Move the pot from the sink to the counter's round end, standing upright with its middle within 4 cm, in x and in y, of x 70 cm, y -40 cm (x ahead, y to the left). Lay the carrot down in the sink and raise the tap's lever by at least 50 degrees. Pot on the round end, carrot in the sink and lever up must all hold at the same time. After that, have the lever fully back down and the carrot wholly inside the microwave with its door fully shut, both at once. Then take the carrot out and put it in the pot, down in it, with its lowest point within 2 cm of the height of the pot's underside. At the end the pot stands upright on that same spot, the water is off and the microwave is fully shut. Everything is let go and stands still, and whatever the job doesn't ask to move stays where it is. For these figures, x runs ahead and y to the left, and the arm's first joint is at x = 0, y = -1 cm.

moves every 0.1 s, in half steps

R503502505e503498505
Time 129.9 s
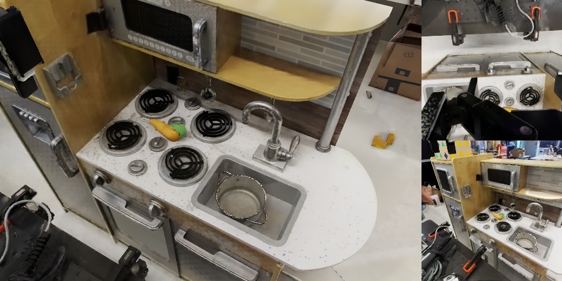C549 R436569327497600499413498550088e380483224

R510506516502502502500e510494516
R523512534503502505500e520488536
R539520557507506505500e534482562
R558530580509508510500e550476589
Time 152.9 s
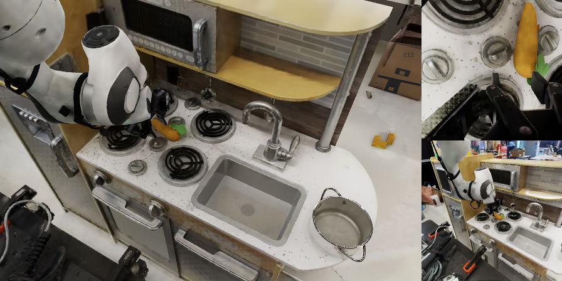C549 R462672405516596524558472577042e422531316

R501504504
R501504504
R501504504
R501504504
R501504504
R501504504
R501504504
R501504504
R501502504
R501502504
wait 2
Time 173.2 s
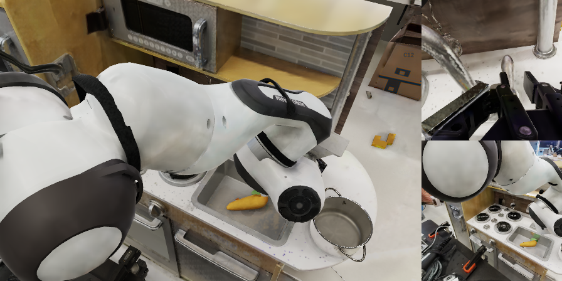C549 R551670389522555581588524460024e457565295

hold
R496496501
R496498501
R494498499
R494498499
R494498499
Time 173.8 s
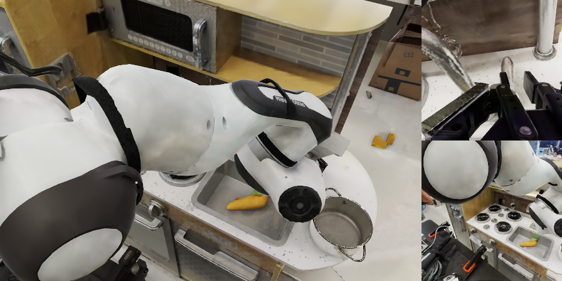C549 R552670390522554581588524460024e457566294

R496498499
R496500497
R496500497
R496500497
R497500495
R499500496
hold
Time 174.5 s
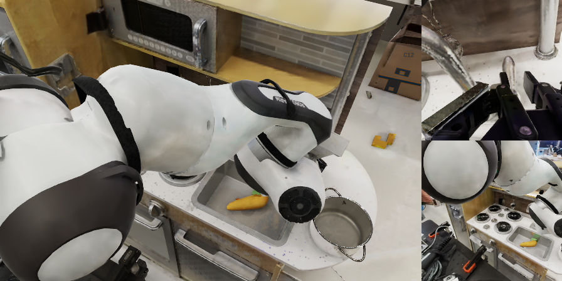C549 R551670390521554581589524460024e457566294

hold
hold
hold
hold
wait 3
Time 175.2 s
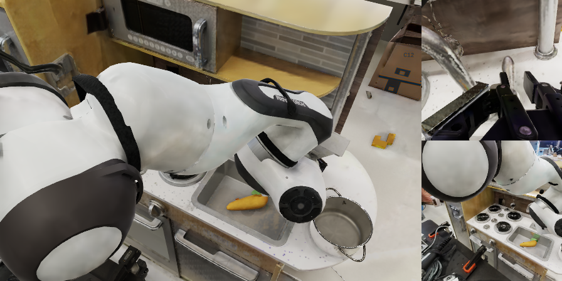C549 R551670390521554581589524461024e458565294

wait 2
R501506506
R502510512
R503512517
R507516521
R508522526
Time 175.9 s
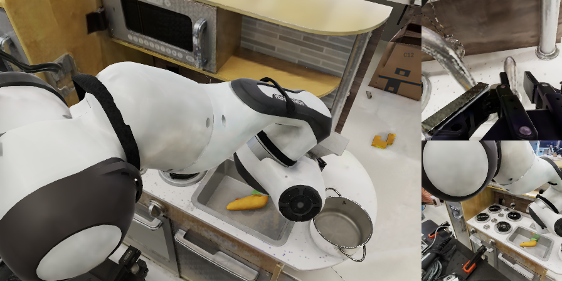C549 R551670390521554581588525461024e457566295

R510524528
R512530528499500496500
R512530528
R512530526
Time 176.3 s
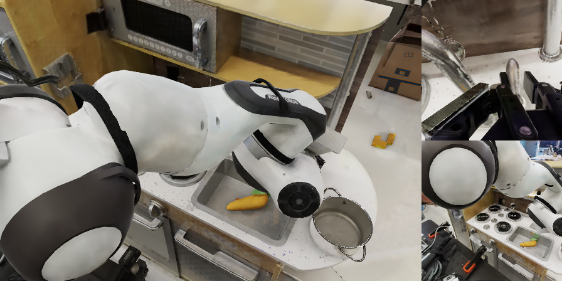C549 R551672393521554581589525461024e456570296

R514528525
R514528525
R514526525
R513524522
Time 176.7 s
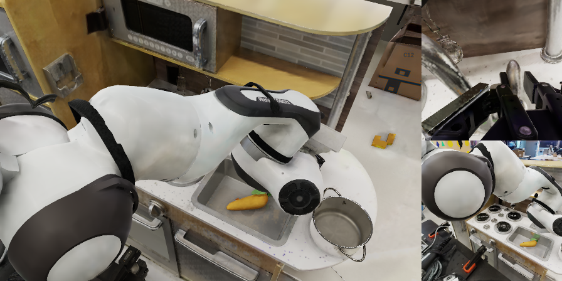C549 R552674395521554581589525461024e454577296

R509520518
R508516513
R509512510
R507510505
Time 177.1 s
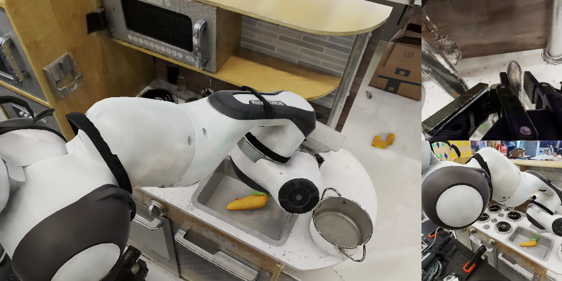C549 R552675397521554581589525461024e453582296

R507508505
R507506505
R509496508
R513484510503502494500
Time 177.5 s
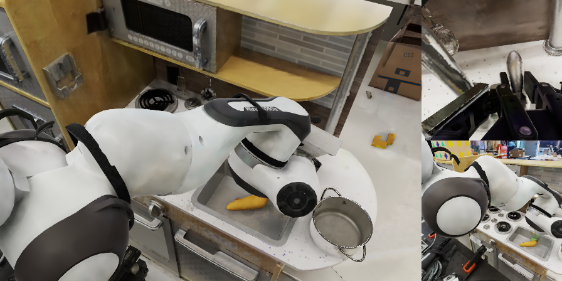C549 R551679396520555581589525461024e452586295

R515478509503502494500
R513478506
R508486503
R502496500
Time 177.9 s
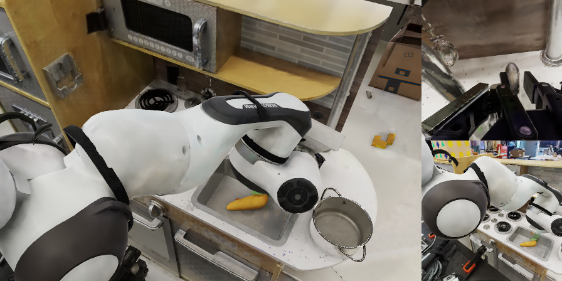C549 R553676398522554581589523461024e452587295

hold
R498504498
R496504497
hold
hold
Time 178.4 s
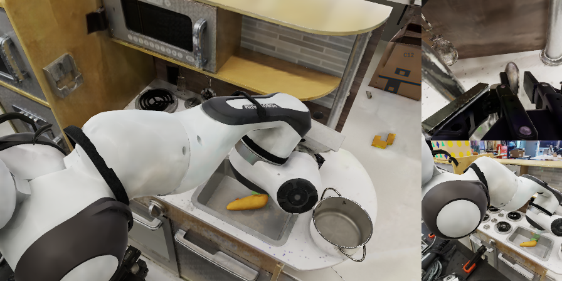C549 R553676397522554581589523460024e451587295

R496506497
R495510495
R495510495
R495510495500500502500
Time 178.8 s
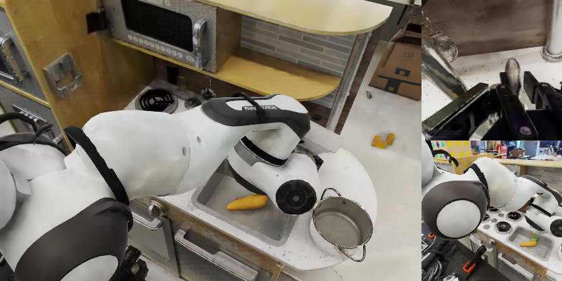C549 R552677397522555581589524460024e451587295

R497508495
R499506496
R498502498
R500500498
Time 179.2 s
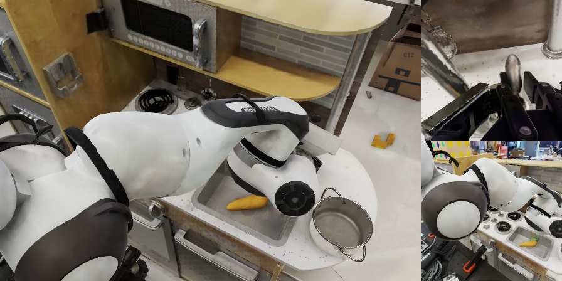C549 R552678397522555581589524460024e451587295

hold
hold
R500498498500500500488
R500498498500500500488
R498498498502500498485
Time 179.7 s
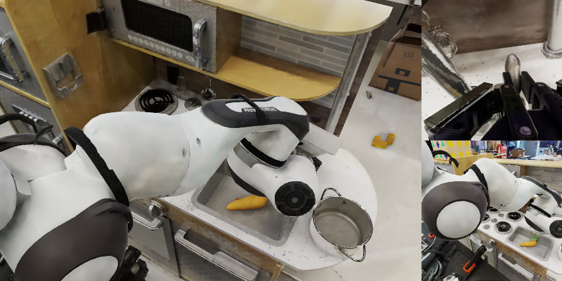C549 R552678397522555581589524460018e451587295

R498496498505500497489
R499490496513500494485
R499484496522500489485
R499480496531498485482
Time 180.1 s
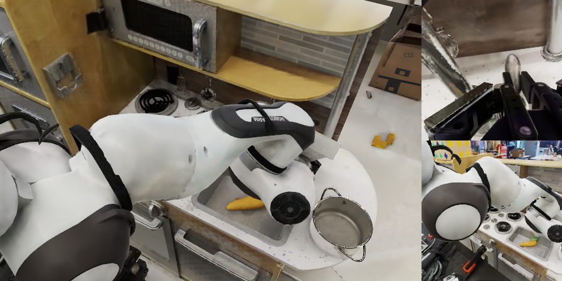C549 R552678396524548584589523461018e453586294

R499474494537498484490
R499474492542496480490
R498472489546496477490
R496478487546496477490
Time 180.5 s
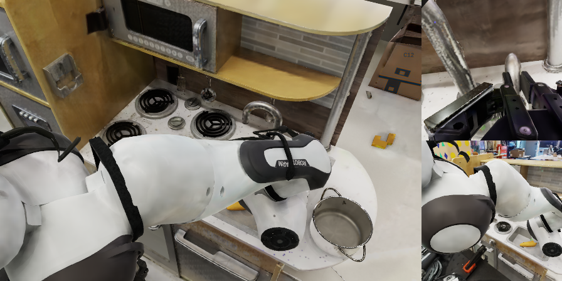C549 R551676395527529592592522466018e456585290

R494484487546498479490
R497490491533500485490
R499494494522500491490
R500498498511500494490
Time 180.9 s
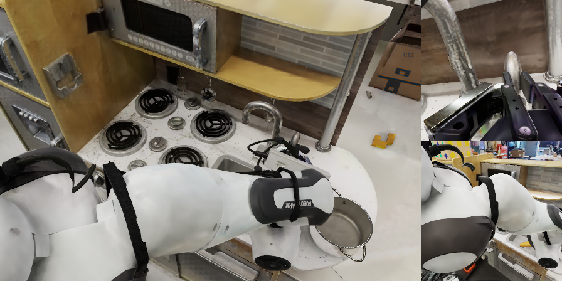C549 R551674394528514595593521470018e458588286

R500498500507500495490
R502498500507500497490
R502498500507500497490
R502498500507500497514
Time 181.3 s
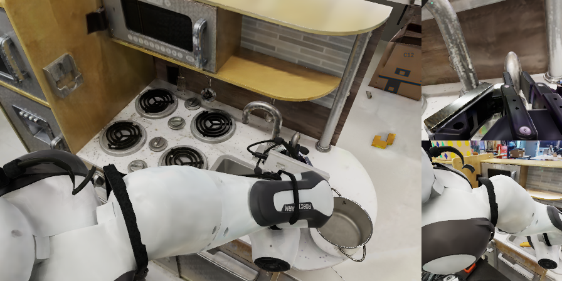C549 R551674394528513595593520470018e457589285

R502498500505500497510
R502500500502500498510
R504502499
R504502499
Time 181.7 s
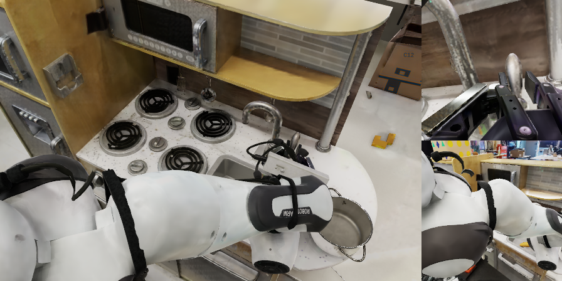C549 R551674394528510596593520471027e457591285

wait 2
R500506498
R500506498
R500506498
R500504498
R501494494491498503500
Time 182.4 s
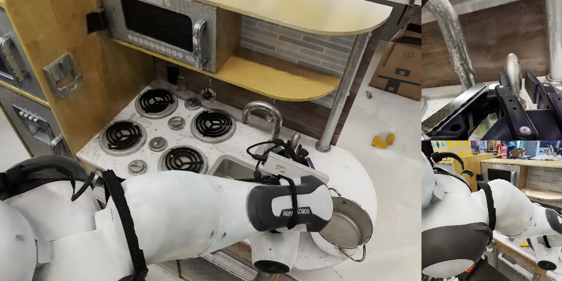C549 R551674394528510595593520470027e457590285

R500484488483498503500
R499484492470494507500
R497484495458492511500
R492486499449488514500
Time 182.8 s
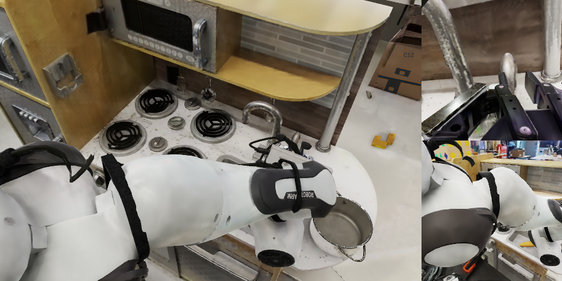C549 R552674394528522594593517468028e458585287

R490486496444488517500
R491488494444488519500
R487496492444488519500
R488502488459492516500
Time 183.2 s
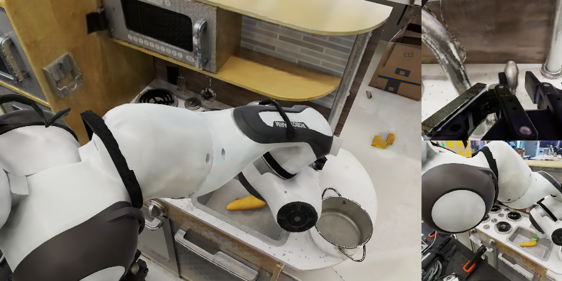C549 R552671396521546586594515470028e456577293

R488506484474496512500
R491510480484498510500
R492514474490500509500
R494512475492500509500
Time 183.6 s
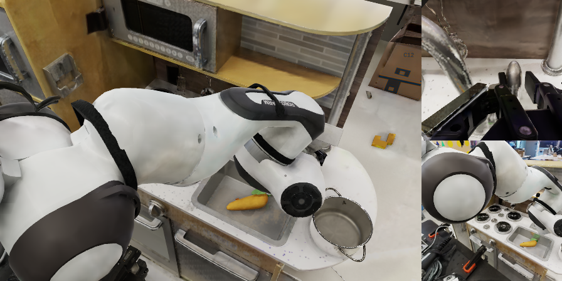C549 R552672396520552583594514469028e455576295

R493508479492498509500
R492502485495498507500
R493498491497498506500
R493498495
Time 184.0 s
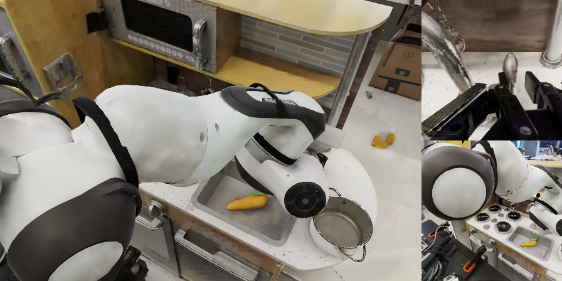C549 R552672394518555582594516469028e456574295

R492500499
R494500501
R495500503
R497500504
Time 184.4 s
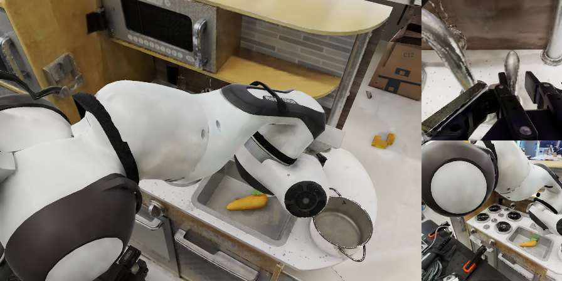C549 R551673393517555581594516469028e456572295

hold
hold
hold
hold
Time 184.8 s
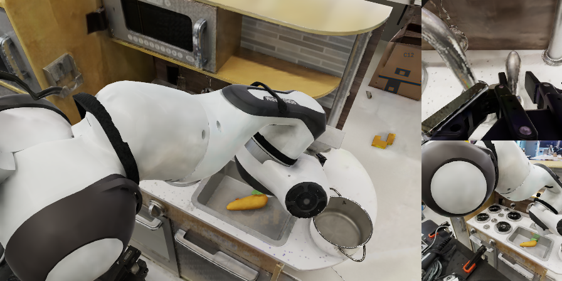C549 R551672393517555582594517469028e456573295

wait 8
R505506505
R507512509
R506516513
R506522515
R503520517
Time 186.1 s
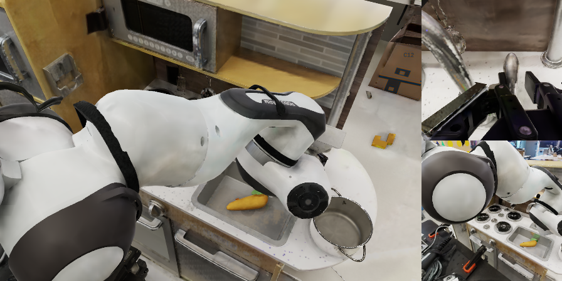C549 R552673394517554582594516470028e456576295

R501520518
R500520522
R499516520
R497514518
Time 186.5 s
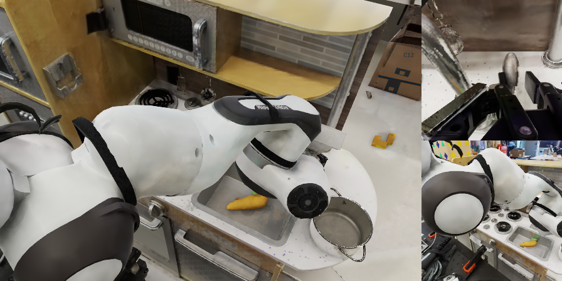C549 R552675396517554582594517470028e454582294

R496510513
R496508512
R497506508
R497504508
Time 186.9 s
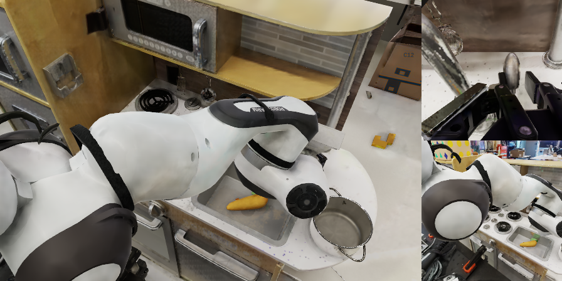C549 R552676396517554582594517470028e453585294

R495504507
R495504505
R498504502
hold
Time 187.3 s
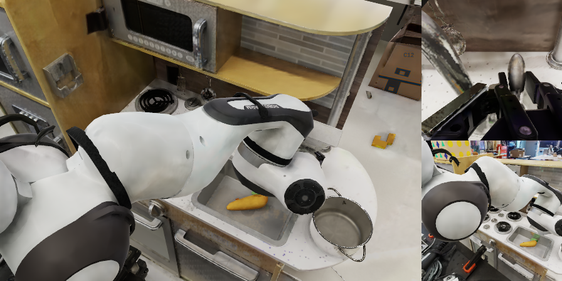C549 R552676398517555582594517470028e452587294

R503500496
R503500496
hold
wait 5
R500498500500500500472
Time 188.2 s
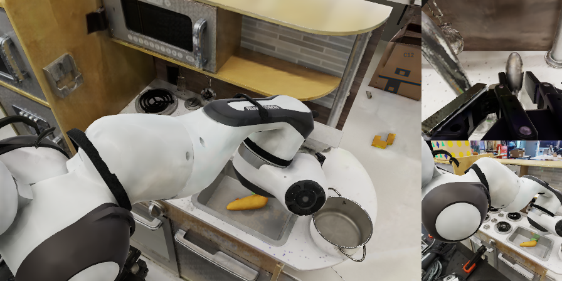C549 R552676397517555582594516469026e452587294

R500498500500500500472
R500498500500500500475
R502498498500502500479
R502498498500502500479
R502498498500502500479
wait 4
R501494496505502497490
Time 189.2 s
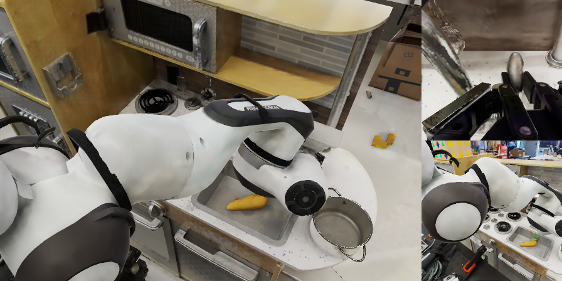C549 R552676397517555582594517470021e453586294

R497490491509502495490
R496486487516500490490
R493482481520500489490
R490482476524498488490
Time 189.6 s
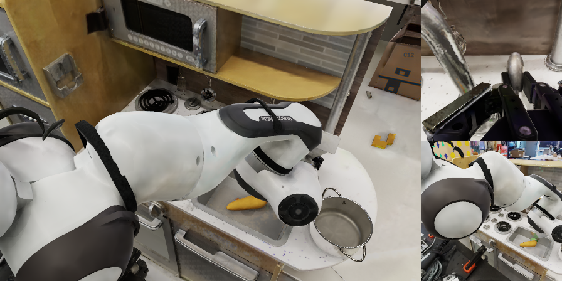C549 R551675396520547586594515470021e455582293

R488482472524498488490
R490486474518496491490
R490488474517496493490
R490492474517498493490
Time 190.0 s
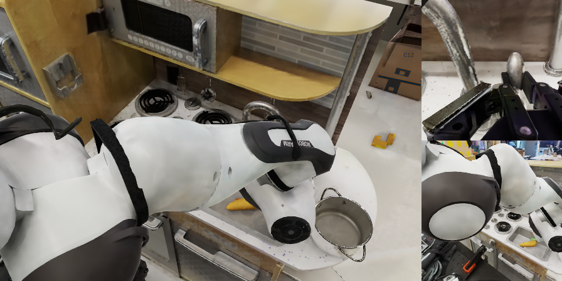C549 R550673394522538590595513472021e459578290

R490494474517498493490
R488496474517498493490
R488496472517498493490
R490498476513500494490
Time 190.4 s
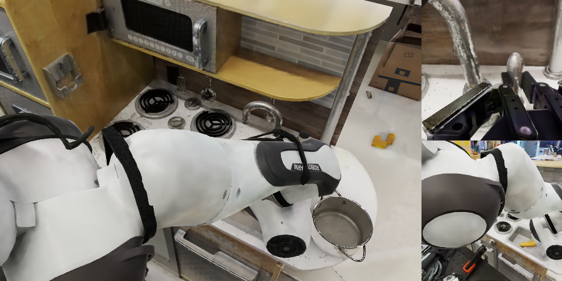C549 R549673392522530593596512473021e461576287

R493500481511500498490
R494502485
R496502487
R496502487
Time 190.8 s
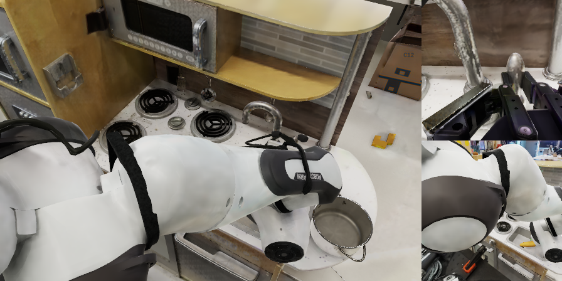C549 R549673392522528593596511474021e461576286

R496502487
R496502487
R496502487
R496502487504500501514
R496502487504500501506
R496502487504500501506
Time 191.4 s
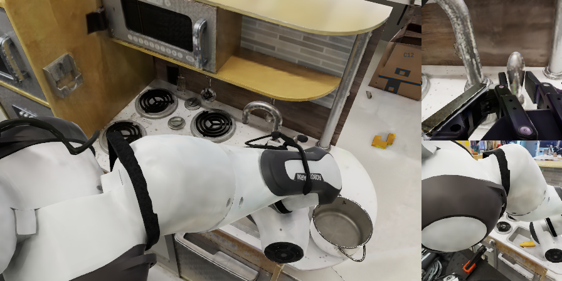C549 R549673391522528593596512474027e462576286

R498500489
R499500492
R501498494
hold
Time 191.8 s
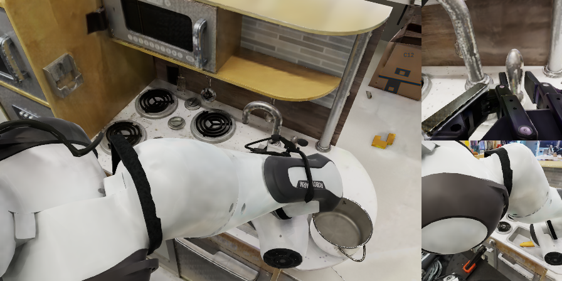C549 R548673390523526594596513473026e462575285

hold
hold
hold
hold
R499500494491504507500
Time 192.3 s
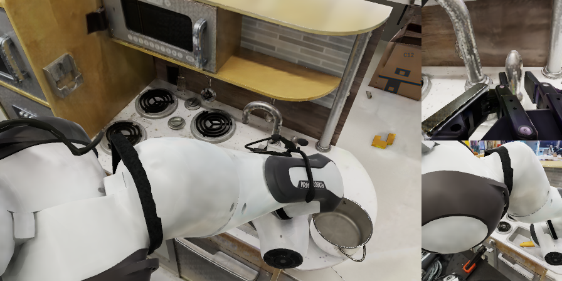C549 R549672390523526594596512474026e463574285

R496494489481510515500
R495490483474514524500
R493484481469516529500
R491482482471516530500
